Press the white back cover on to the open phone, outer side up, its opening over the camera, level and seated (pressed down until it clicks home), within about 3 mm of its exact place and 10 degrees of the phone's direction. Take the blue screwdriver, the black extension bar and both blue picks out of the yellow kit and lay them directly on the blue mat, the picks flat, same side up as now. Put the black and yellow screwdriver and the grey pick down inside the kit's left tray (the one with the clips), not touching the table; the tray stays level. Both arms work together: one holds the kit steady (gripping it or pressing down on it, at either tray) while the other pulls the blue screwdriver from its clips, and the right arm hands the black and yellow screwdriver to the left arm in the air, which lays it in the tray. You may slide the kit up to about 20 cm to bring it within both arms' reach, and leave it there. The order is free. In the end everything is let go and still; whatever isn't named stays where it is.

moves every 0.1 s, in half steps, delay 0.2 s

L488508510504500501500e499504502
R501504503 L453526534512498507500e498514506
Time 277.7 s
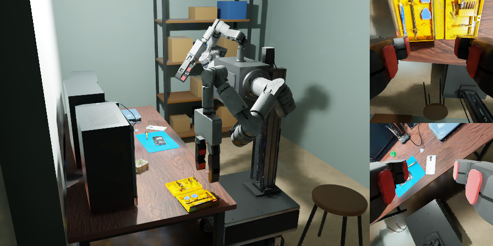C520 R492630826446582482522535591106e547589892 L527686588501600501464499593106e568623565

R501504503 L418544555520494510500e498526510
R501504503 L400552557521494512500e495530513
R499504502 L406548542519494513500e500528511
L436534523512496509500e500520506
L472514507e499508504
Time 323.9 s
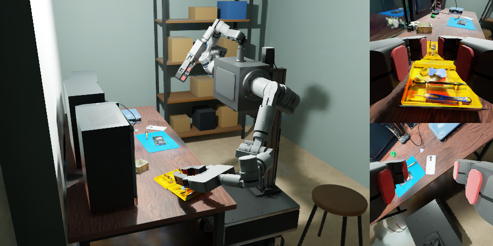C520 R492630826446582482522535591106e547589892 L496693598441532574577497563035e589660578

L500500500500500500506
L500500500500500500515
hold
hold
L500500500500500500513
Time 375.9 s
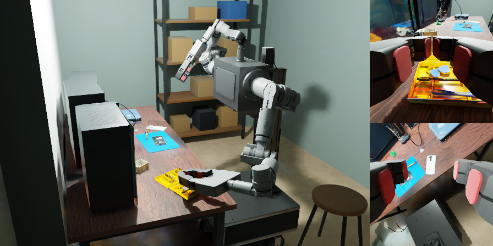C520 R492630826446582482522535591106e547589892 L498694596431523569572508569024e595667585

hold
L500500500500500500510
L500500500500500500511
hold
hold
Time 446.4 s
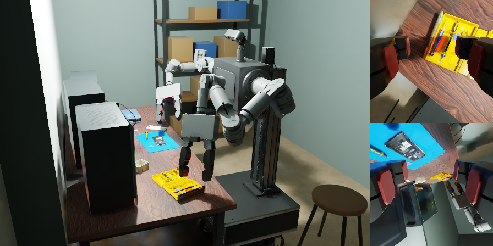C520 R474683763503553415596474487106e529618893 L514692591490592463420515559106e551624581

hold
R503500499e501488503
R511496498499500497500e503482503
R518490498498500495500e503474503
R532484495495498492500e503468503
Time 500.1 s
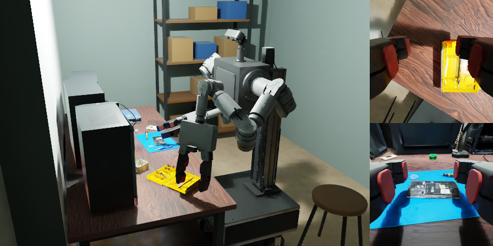C520 R463697742407524472471501596106e584667840 L510699584488597479423504564106e565625567

L497504503
L497504503
L497504503
L497502503
L497502503
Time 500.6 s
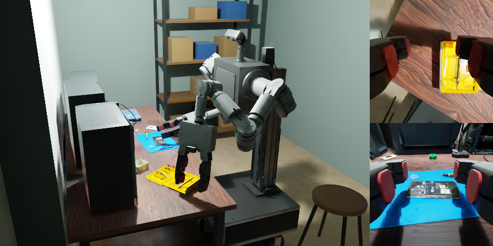C520 R463697742407524472471501596106e584667840 L509700585488597479423505564106e564625567

L497504501
L497504503
L497504503e498512506
L499504502e500514504
L500504500
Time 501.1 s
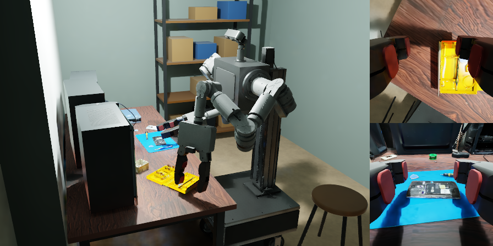C520 R463697742407524472471501596106e584667840 L508701586488597479423505564106e564626568

L500506500
L500504500
L500504500
L500504500
L500506500
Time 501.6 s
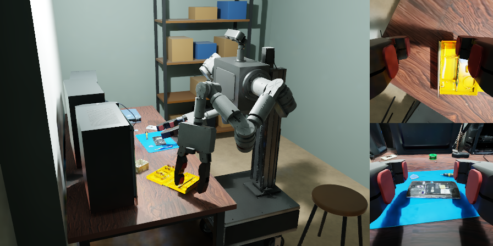C520 R463697742407524472471501596106e584667840 L508702586488597479423505563106e564627569

L500504500
L499504502
hold
L500504500
L500504500
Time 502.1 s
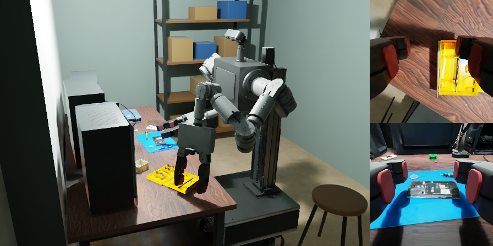C520 R463697742407524472471501596106e584667840 L508703586488597479423504564106e564628569

L500504500
L500504500
hold
L500504500
L499504502
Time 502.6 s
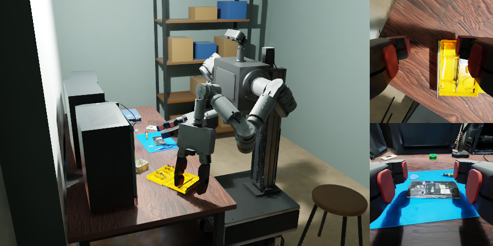C520 R463697742407524472471501596106e584667840 L508704586488597479423504564106e564629569

L499504502
L500504500
L500504500
L500504500e500514504
L500500500
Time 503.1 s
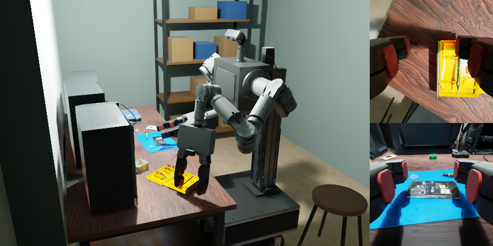C520 R463697742407524472471501596106e584667840 L508704586488597479423504564106e564629569

hold
hold
hold
R504504478495496496500e490506498
R517514415485490490500e472526472
R538516335475480482500e451546437
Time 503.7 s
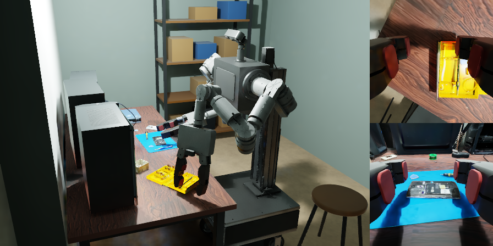C520 R463697742407525471471502596106e583668839 L507704585488597479423504563106e564630569

R559498279471470481500e432552413
R576476266473466486500e423546408
R578464296478468492500e430534419
R555468369487478495500e454518447
R524486451496490499500e482506480
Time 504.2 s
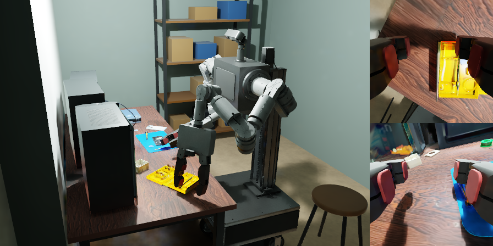C520 R477697694421528445451526583106e570678824 L507704585488597479423504563106e564630569

R503496493
hold
hold
hold
R508500484498498499500e494502493
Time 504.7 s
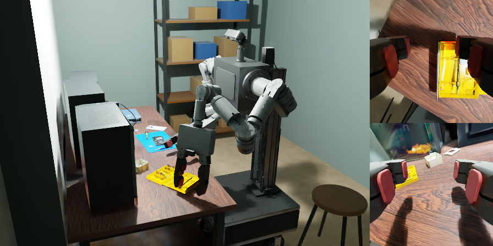C520 R483694682426527438446530578106e564680817 L507704585488597479423504563106e564630569

R527494444496490500500e474506478
R554488396492478499500e448510457
R579484357491468501500e425510438
R597486338494462504500e405502422
R605490338498460510500e396490412
R595500354504460517500e391476408
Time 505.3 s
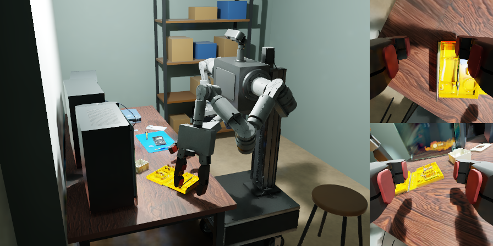C520 R495692659438523425433533566106e552681808 L507704585488597479423504563106e564630569

R572514375509464521500e390462410
R540522398512470526500e400450414
R507524419513478528500e411444424
R482518440510486525500e430444436
R470508459508492520500e451454454
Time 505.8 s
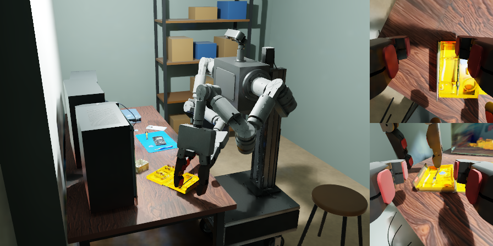C520 R514696625461520410410514542106e525673785 L507704585488597479423504563106e564630569

R477502476506496513500e471470474
R488500491e491490490
hold
hold
hold
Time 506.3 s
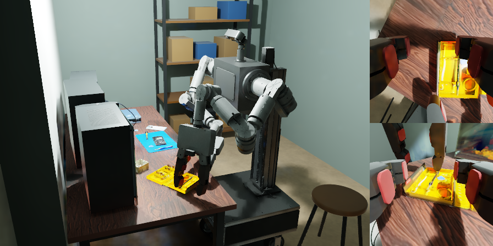C520 R509698617463521409407501538106e515665776 L507704585488597479423504563106e564630569

hold
R503506499500500500460
R503510499500500500460
R503512499500500500479
R503512497500500500476e522516510
R501516496e526518512
R500522496
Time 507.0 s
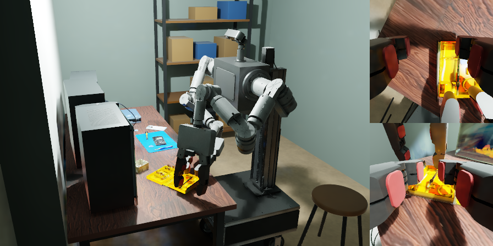C520 R510700617464521409407501537041e516665776 L507704585488597479423504563106e564630569

R499524497500500500517
R499522497
R500510496498500499463
R498502495500500500470e516510508
R496500494e518512509
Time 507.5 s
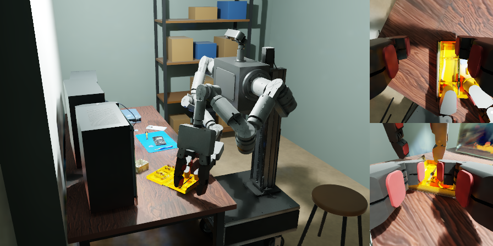C520 R509705616463521409408501538024e520667777 L507704585488597479423504563106e564630569

R496502492
R495500492 L500496500
R495498490 L498492499
R503496503 L498486499
R513492518e514520525 L500482500
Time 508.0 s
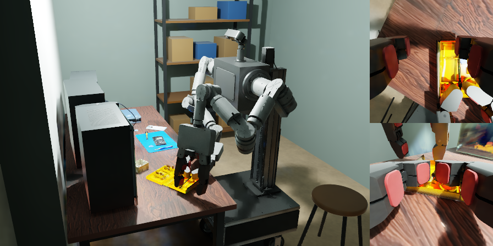C520 R508706614463521409407500538002e523668777 L508704586488597479423504564106e564630570

R511494517e518522526 L500482500
R511482517 L498470499
R512466519 L498458499
R507472511 L498470499
R503484503 L500488500e500484494
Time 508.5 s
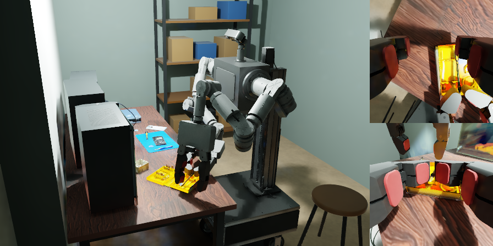C520 R511702617464521409407500537002e525671781 L508699586489597479424505564106e563627570

R501490503e512508509 L500496500e503486493
R499492504e515510510 L498496499
R501490503 L498496499
R501492503 L500496500
R499492502 L500496500
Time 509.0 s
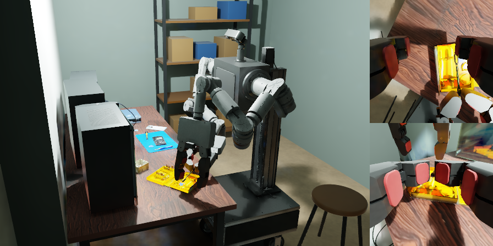C520 R512697619464521409407500537002e527673783 L508696586488597479424505565106e562624569

R499492502 L498496499
R500494500 L498496499
R500496500
R499494502e514506507
R501494503e516508508 L498498499
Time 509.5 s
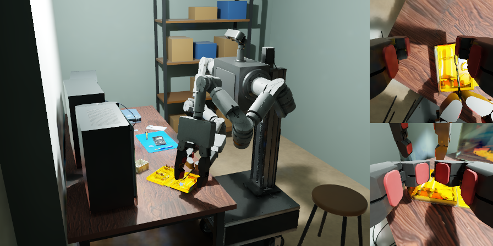C520 R512695619464521409407500537002e527673783 L508695586488597479424505565106e562623569

R502498501 L498496499
R500496500
R500496500
R500496500 L500498500
R500494500
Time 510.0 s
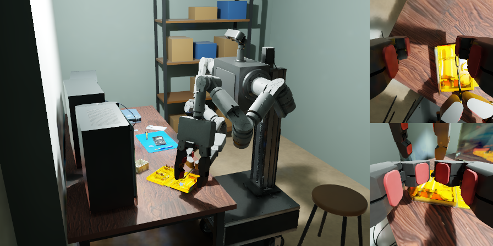C520 R512694619464521409407500537002e529674784 L508695586488597479424505565106e562623569

R499496502 L500498500
R499496502e511504506 L500496500
R502494501e513506505
R502496501
hold
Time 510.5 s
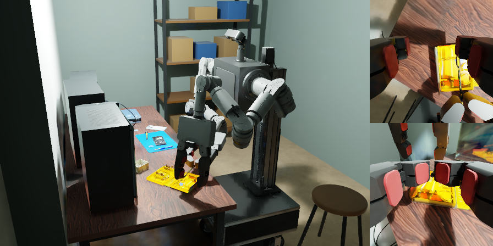C520 R512693619463521409407501538002e530674784 L508694586488597479424505564106e561623569

hold
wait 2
L497484497
L496470492
L495464492
L494464493
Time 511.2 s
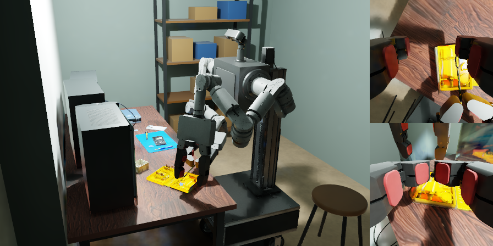C520 R512692619464521409407500537002e530674785 L508693586489597479423505564106e561622569

L497480497
L498494499
hold
hold
hold
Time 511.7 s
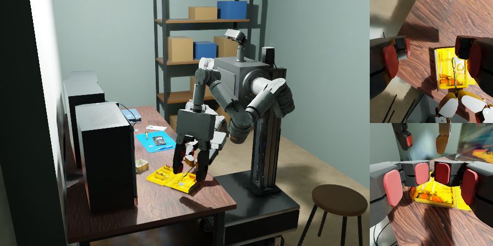C520 R512692619464521409407500537002e530675785 L507686584488597479423504563106e560617569

hold
R495502507e499502504
R484504526500506500498e493504512
R470506551501512503498e487506519
R457506576500518504498e481508527
R453508598500522504498e479510535
R449508615500524504498e476508540
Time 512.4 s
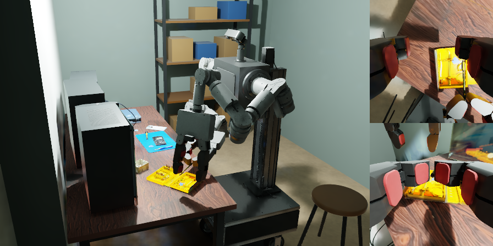C520 R507693627458521412410500543002e528676788 L507686584488597479423504564106e560617569

R446506627501524503498e473508545
R447506636501524503498e473506545
R451506638500524500498e473504543
R456506631500522500498e477502538
R462504614500520500498e482500532
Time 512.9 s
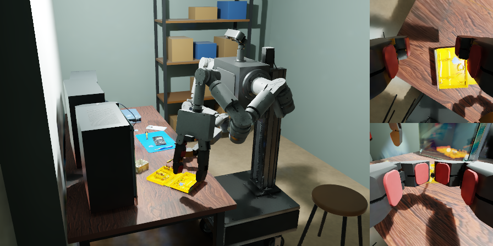C520 R494695659439520423421497562002e522678799 L507686584488597479423504564106e560617569

R472504588500516500498e486500525
R482502553500508500498e490500515
R492500521e493500508
R499500504
hold
